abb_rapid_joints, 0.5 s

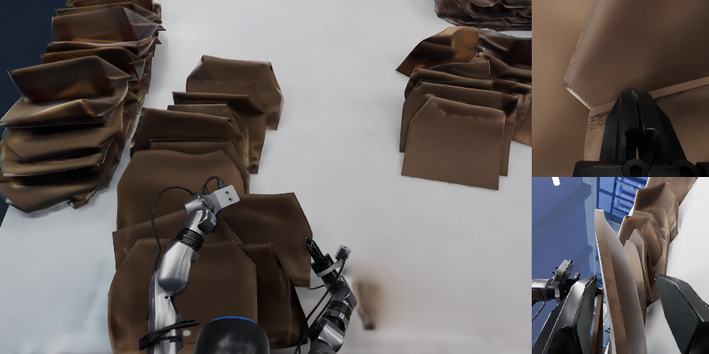R joints -40 -14 -47 57 28 37 73, 361 -169 95, 81 53 27, 39 -13 -91, 46. L joints -104 29 -87 59 -34 45 -54, 426 102 144, 33 -14 -93, -85 -48 -22, 0. Camera 48 -31 1028, 49 -1 -87, 2 -100 2
T_ROB_R: MoveAbsJ [-40.1,-13.7,-47.0,57.1,28.4,36.6,73.4], vmax, fine, tool0;
T_ROB_R: g_MoveTo 45.9;
T_ROB_L: MoveAbsJ [-103.9,28.8,-86.7,59.3,-34.1,44.9,-53.9], vmax, fine, tool0;
T_ROB_L: g_MoveTo 0.0;

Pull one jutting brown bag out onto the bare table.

T_ROB_R: MoveAbsJ [-37.9,-16.2,-52.9,57.5,32.5,37.6,72.6], vmax, fine, tool0;
T_ROB_R: g_MoveTo 13.6;
T_ROB_L: MoveAbsJ [-103.6,28.3,-87.0,60.2,-33.8,45.0,-53.9], vmax, fine, tool0;
